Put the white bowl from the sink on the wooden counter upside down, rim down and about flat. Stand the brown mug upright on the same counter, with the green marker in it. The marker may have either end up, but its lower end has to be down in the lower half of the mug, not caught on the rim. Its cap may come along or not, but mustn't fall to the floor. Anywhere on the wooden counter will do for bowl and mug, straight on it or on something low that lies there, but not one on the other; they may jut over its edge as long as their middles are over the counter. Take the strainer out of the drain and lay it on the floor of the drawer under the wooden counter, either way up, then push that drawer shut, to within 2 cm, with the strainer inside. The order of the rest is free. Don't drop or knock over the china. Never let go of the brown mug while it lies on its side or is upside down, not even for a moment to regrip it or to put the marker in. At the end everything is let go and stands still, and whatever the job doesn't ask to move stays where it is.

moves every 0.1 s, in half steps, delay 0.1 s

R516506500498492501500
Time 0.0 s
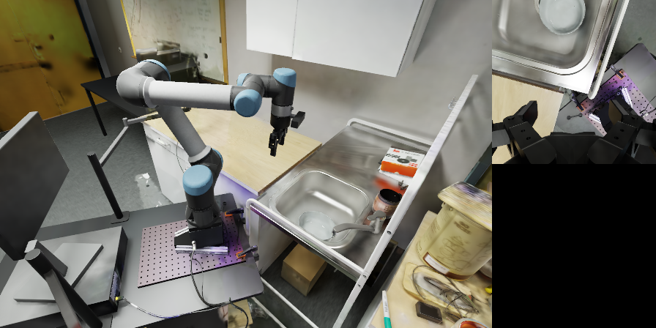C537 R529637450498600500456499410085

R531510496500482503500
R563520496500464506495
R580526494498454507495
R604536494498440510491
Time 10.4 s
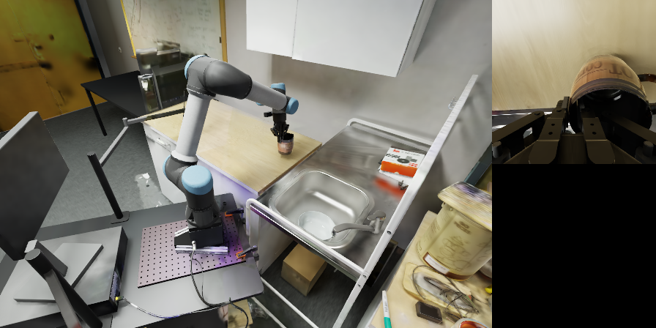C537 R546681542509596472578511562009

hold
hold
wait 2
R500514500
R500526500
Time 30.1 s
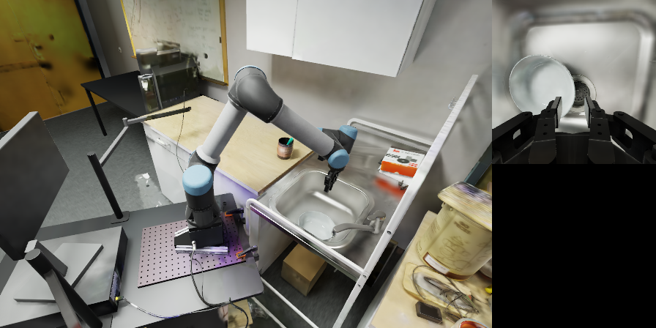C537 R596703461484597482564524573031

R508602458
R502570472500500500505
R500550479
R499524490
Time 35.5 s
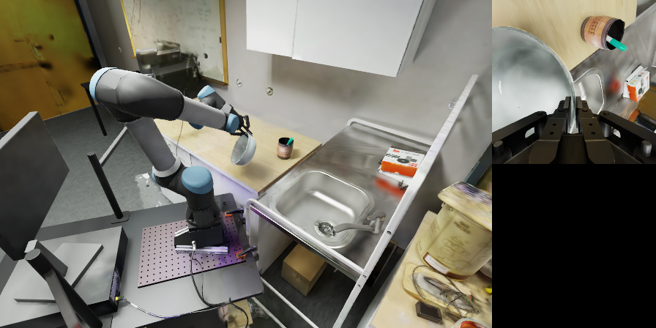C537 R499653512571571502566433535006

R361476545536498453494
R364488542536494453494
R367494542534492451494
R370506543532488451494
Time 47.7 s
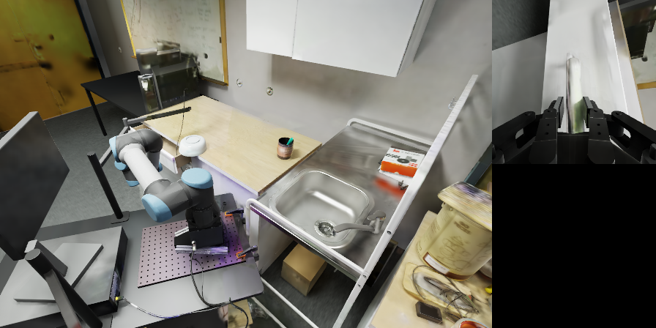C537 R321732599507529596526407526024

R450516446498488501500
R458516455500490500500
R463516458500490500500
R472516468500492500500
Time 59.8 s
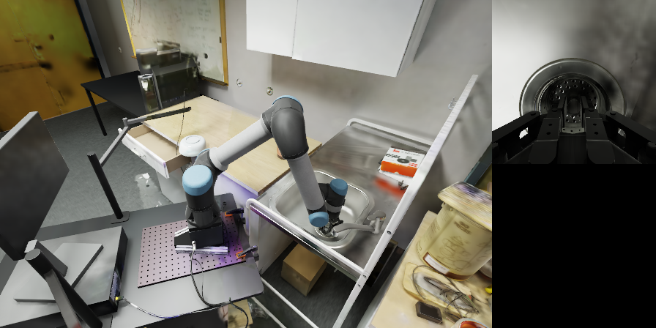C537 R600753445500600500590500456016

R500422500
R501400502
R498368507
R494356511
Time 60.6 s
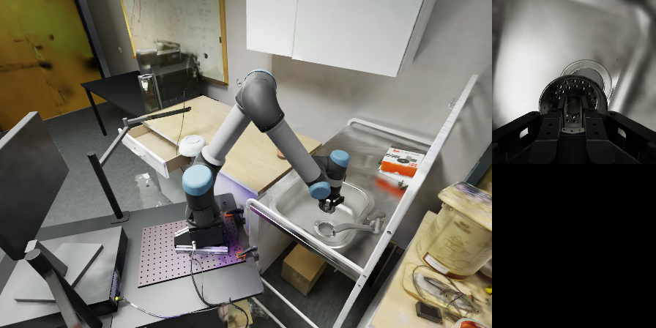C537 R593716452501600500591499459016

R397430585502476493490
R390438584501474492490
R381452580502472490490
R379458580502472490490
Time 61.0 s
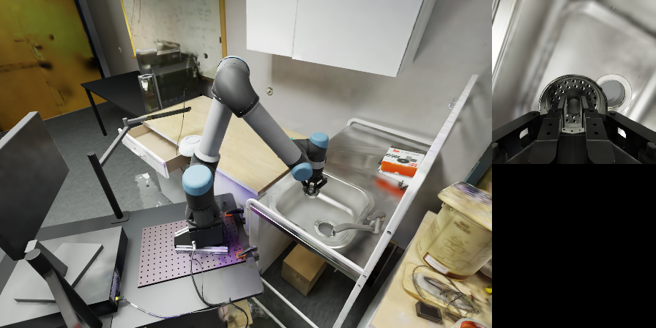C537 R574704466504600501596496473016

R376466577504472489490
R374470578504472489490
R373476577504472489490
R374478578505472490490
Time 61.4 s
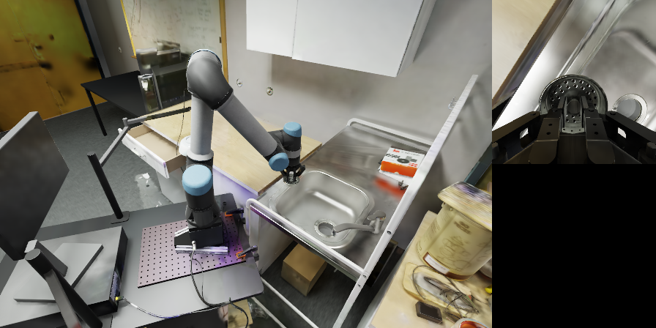C537 R551698480510599504599491490016

R374480578506470489490
R372482578506470489490
R372484578508470488490
R372484575509470489490
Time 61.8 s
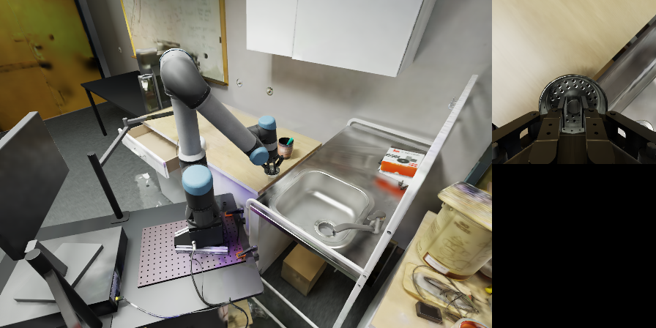C537 R528695494514598510599485507016

R370484577511468488490
R369484575512468489490
R366484572512468489490
R367484569513468491490
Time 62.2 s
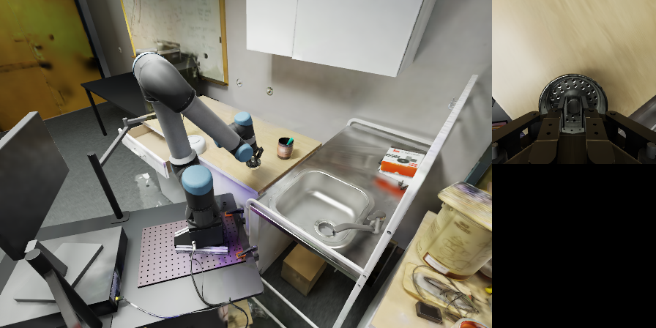C537 R504693507518597519594478525016

R364482566513466491490
R364480563515466492490
R361478560515466492490
R360478559515466492490
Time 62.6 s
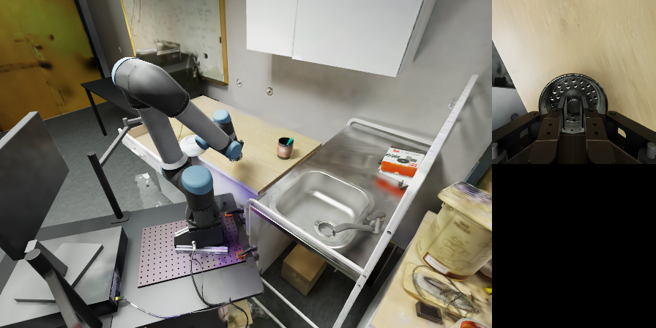C537 R480690519517594531586471542016

R359478555514464495490
R358476553514464495490
R358474550516464497490
R358472553517466495490
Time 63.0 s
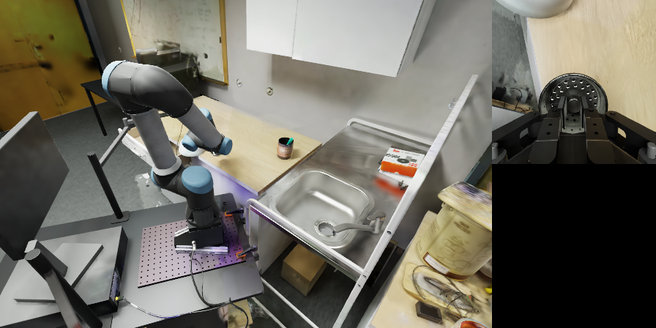C537 R458687527512591541576465555016

R359472552519464497490
R359472555520464496490
R360474556523462496490
R357474559523464496490
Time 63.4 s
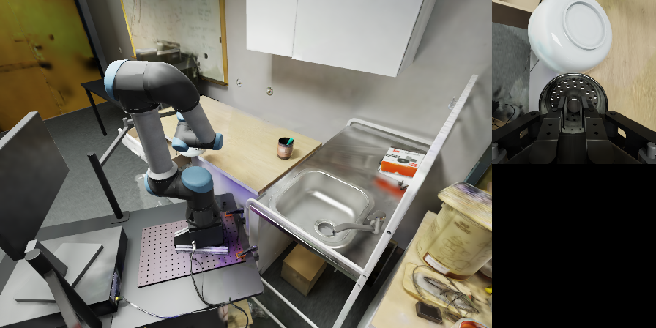C537 R429682538503584554559455567016

R360478562526464496490
R360482565527464495490
R362498568527462495490
R361508569524464494490
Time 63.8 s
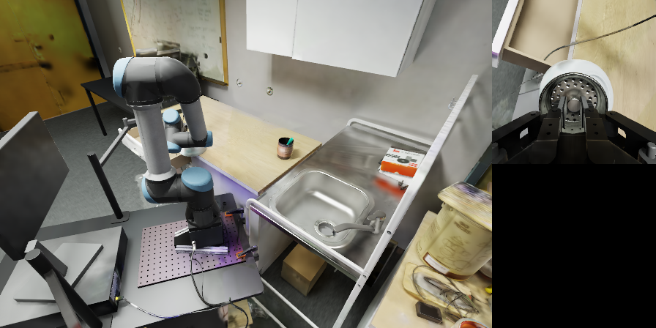C537 R404679549491575565541443571016

R371536568512466492490
R378556564502470493490
R398584563486474491490
R412598561478476490490
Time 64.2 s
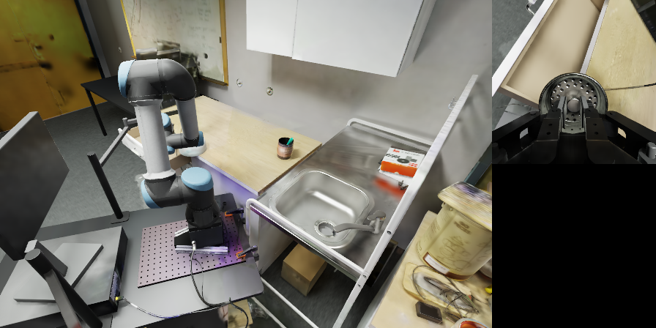C537 R381686560481572567524438574016

R441600551468482488490
R458594543467486489490
R478568527472492493490
R486548520480494496490
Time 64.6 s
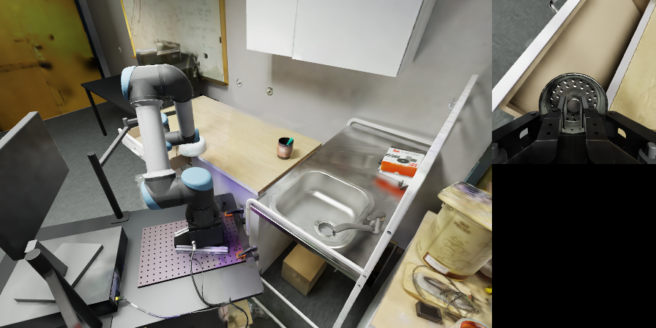C537 R371704569480584550512452587016

R494520508490498498490
R497508505
hold
R498498504
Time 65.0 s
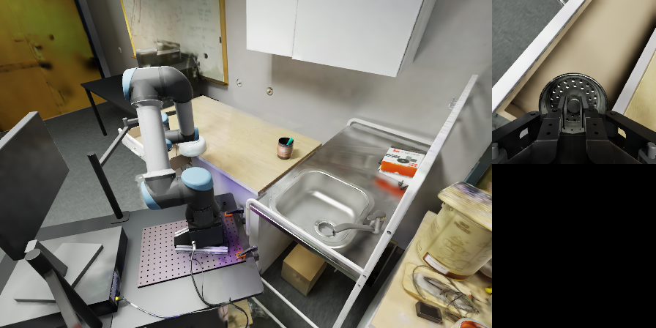C537 R370709571480588543510458590016

R498498504
R498498501
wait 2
R498518504490498498490
R496538511480496496490
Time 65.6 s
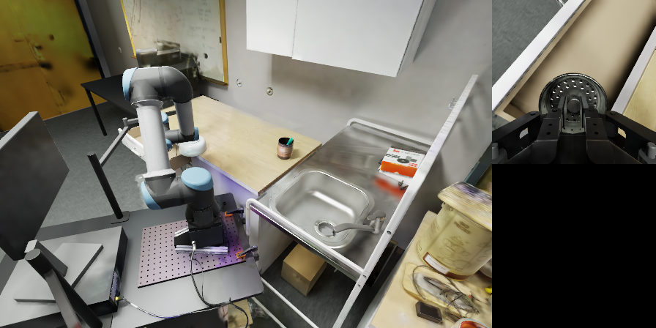C537 R370709571480588543510458590016

R496562514469496492490
R498572513465496493490
R498578510462496493490
R498580507462494493490
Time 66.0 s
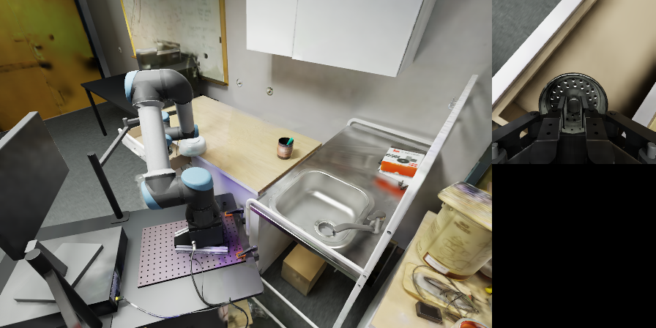C537 R369717573483594529506472596016

R498576504469496495490
R498572501475498496490
R500554500485500498490
R500542500490500498490
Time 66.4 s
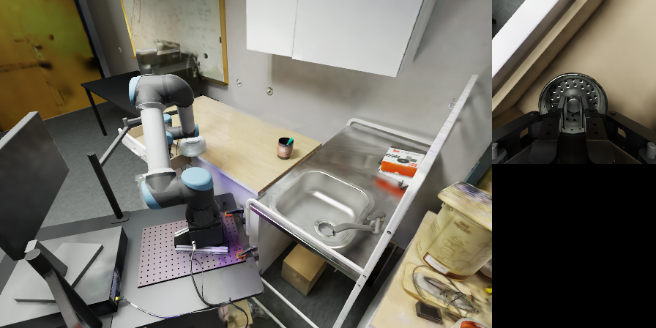C537 R368732574486599507503493600016

R500526500
R500522500
R500512500
R500506500
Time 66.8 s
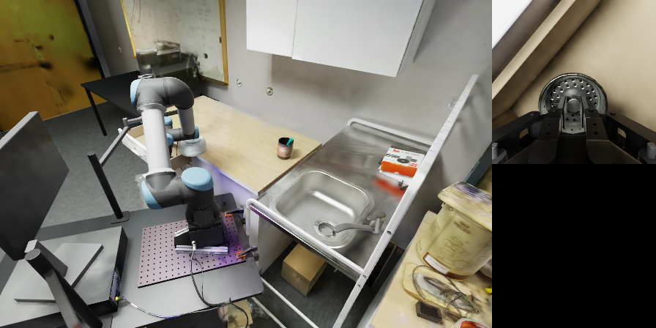C537 R368737573486599505503496600016

hold
hold
R500502500500500500514
R500500500500500500514
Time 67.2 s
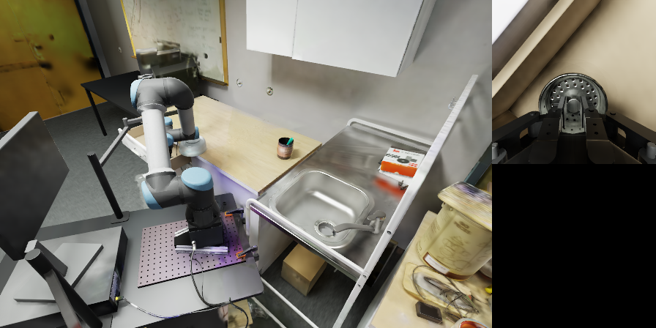C537 R368737573486599505503496600016

R500500500500500500514
R500500500500500500506
hold
hold
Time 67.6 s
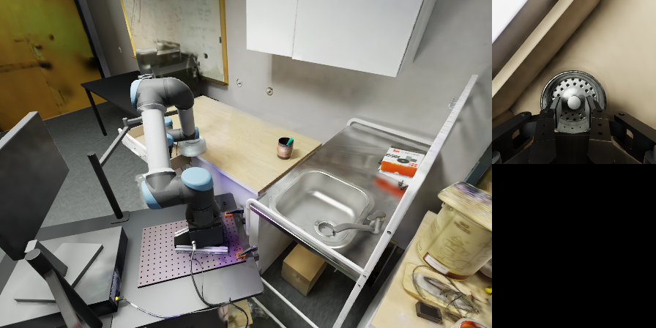C537 R368738573486599505503496600030

R503482500
R504462499503500500500
R509430489515502502500
R511410479530506503500
R512398465543510507500
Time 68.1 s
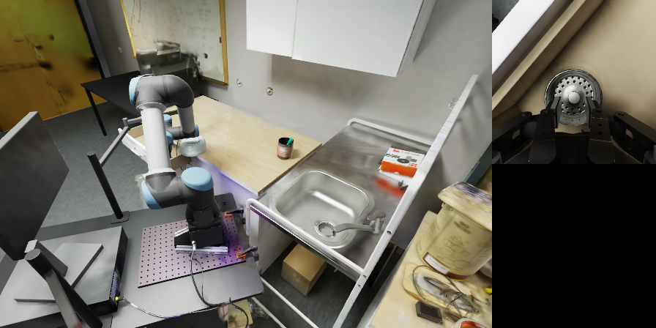C537 R369730572485598510503491599030

R510398457552512508500
R504406441553514509470
R496410432552514508470
R469436426545516506472
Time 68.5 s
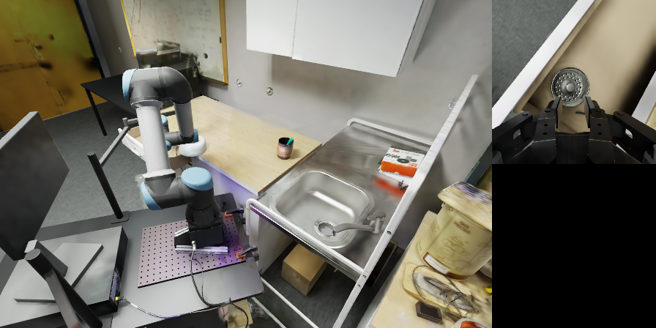C537 R370713564483590541512461591021

R447456424542516503487
R425496433535518501500
R420522440531516499500
R421554452530518498500
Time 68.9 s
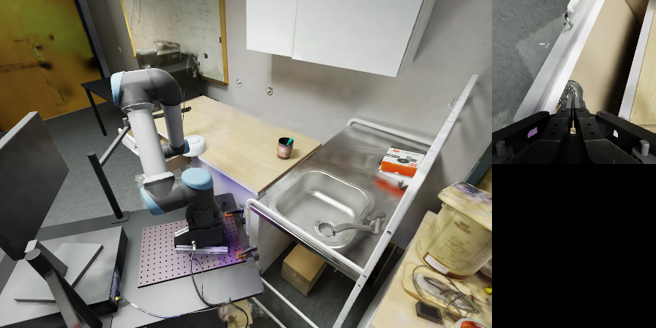C537 R360707552487576564522439576001

R429568459530518498499
R437584480530522495499
R443588499527526492499
R445580535525534486499
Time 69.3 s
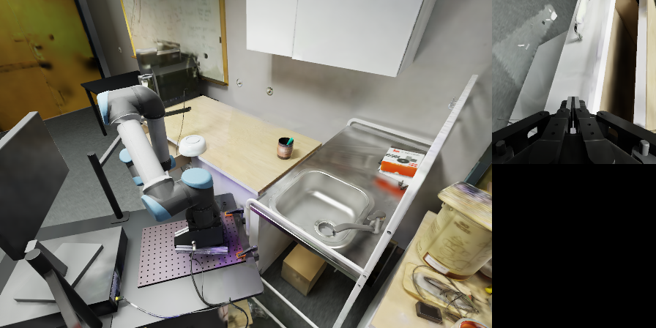C537 R349717546495564576528427563001

R448568556521538484499
R457550572517538483499
R467544574514538482499
R481528560509528486499
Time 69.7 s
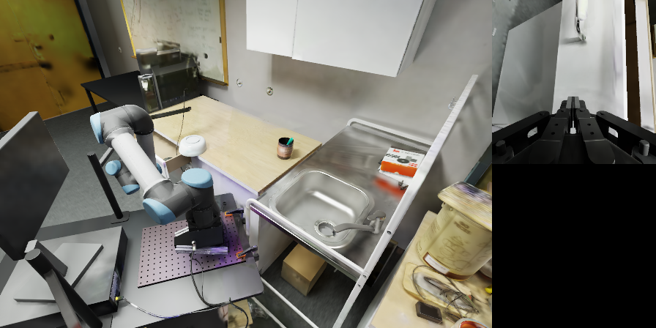C537 R340730555519552583533417545001

R489520545508520491499
R497508518503508497499
R499504508
hold
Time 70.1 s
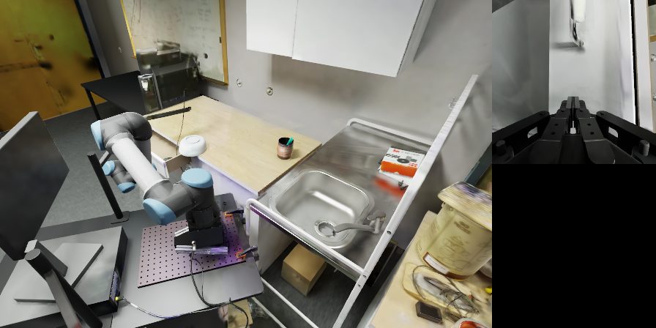C537 R337734564534546582533413536001

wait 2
R507500505
R511500509500500497499
R515500514
R515500514
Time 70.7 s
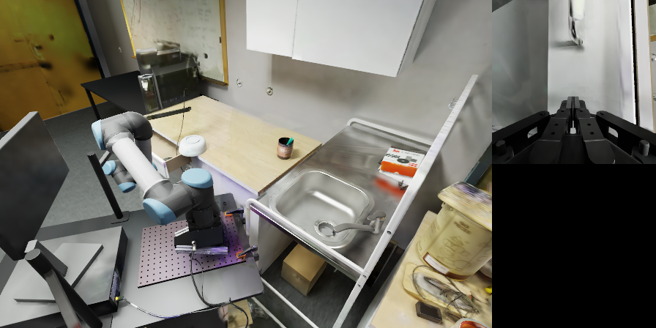C537 R338734565534546582533412536001

R516500515502500499499
R516502515
R523504523503500497499
R528502529
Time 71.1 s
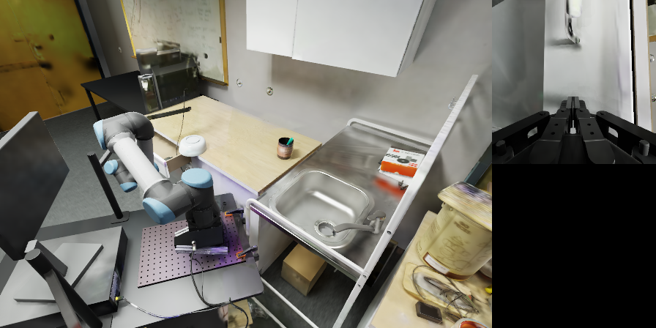C537 R340733567534545583532412535001

R536502538503500497499
R543502542503500497499
R548502548505502496499
R552502553505502496499
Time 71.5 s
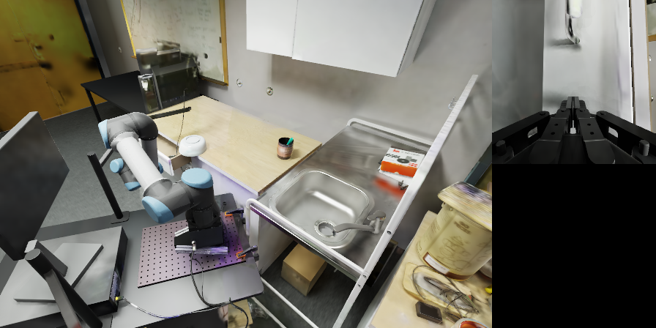C537 R346733574535543583530411533001

R552502556506502495499
R554502556506500495499
R553502554506500495499
R553502554
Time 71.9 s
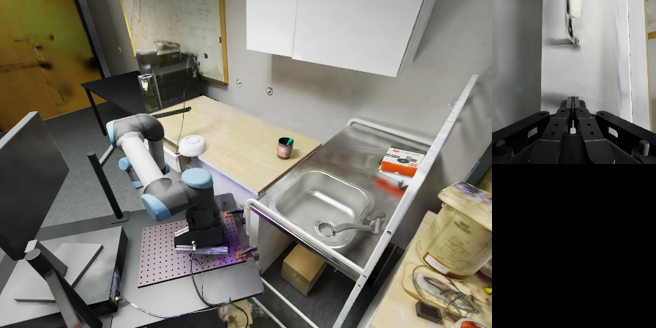C537 R353733582536539585528409530001

R552502556505500496499
R550502554505500496499
R549502550505500496499
R544500544505502496499
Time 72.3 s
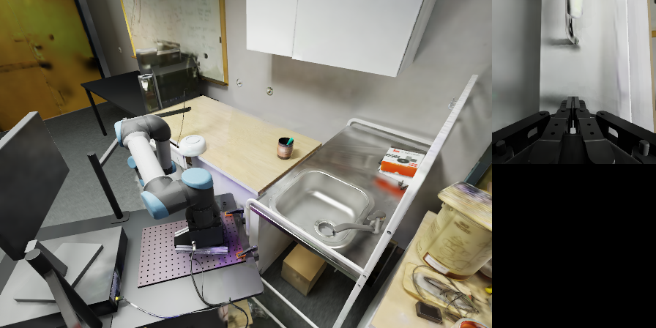C537 R363733593537536586525407528001

R537500536
R531502532
R524502524502500499499
R520502520
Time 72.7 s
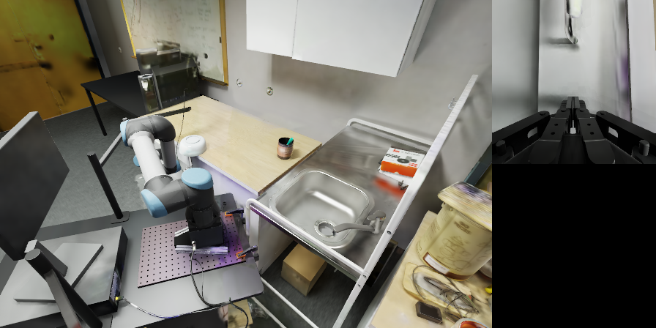C537 R369733599538534586524406526001

R512502511
R507502505
hold
hold
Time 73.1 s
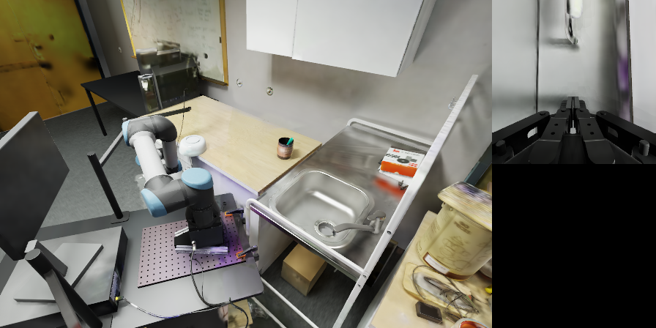C537 R371733601538533586524406525001

hold
R492502488
R479502476
R458500455500500500535
R443498441500500500535
R436498434500500500540
R438496435500498500540
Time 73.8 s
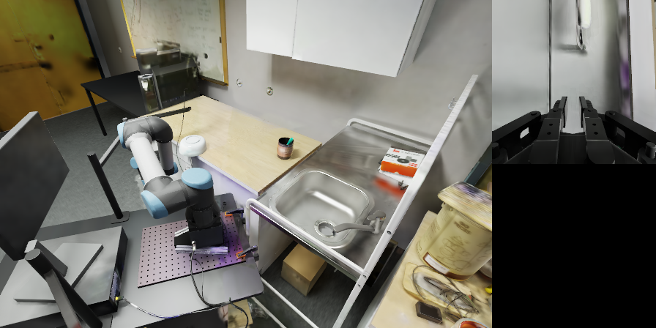C537 R366734594538533586524406525015

R452494452500498500540
R464492465500498500540
R480492483500500500531
R486492491500500500518
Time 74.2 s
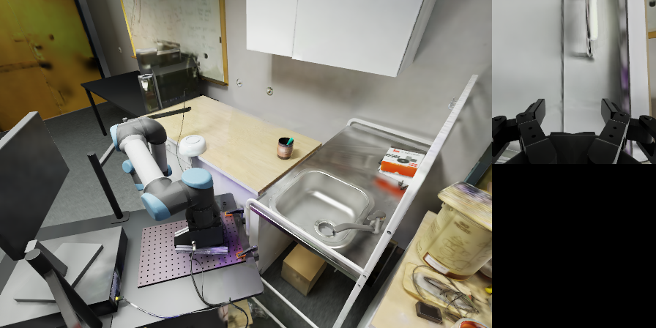C537 R357734585538533586523406525074

R493492498500500500505
R493492498
R493492498
R493490498
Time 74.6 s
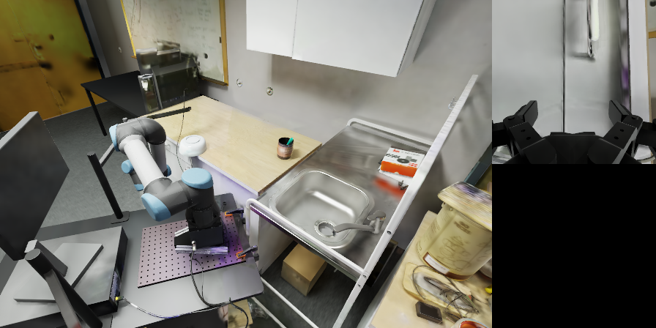C537 R357734584539533586523406526085

R496494498
R497496500
hold
hold
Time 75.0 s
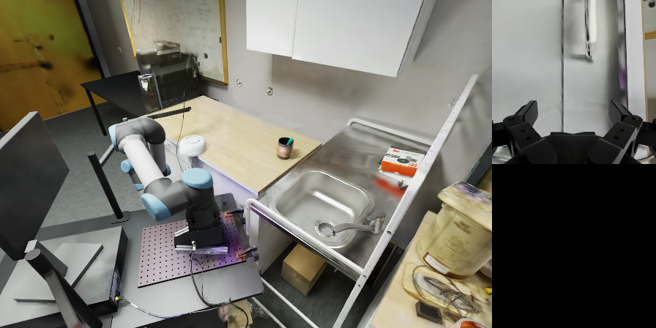C537 R356734584538533586523406525085

hold
hold
hold
hold
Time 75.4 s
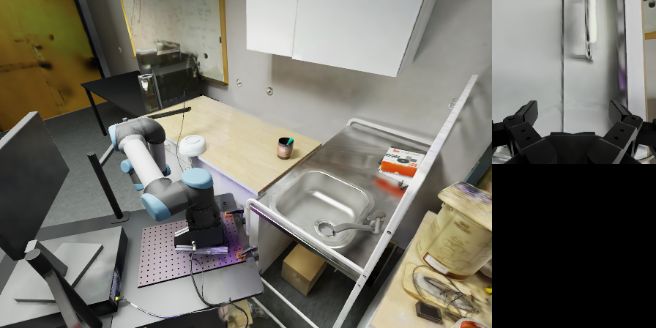C537 R356734584538533586523406526085

hold
hold
hold
hold
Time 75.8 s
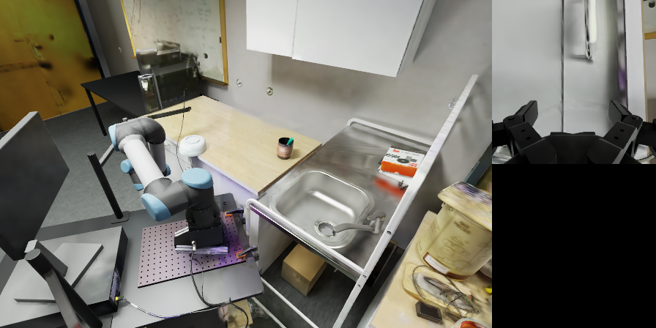C537 R356733584538533586523406526085

hold
hold
hold
hold
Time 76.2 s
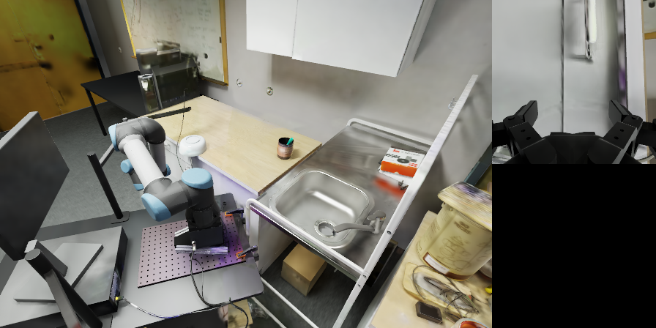C537 R356733584538533586523406525085

done
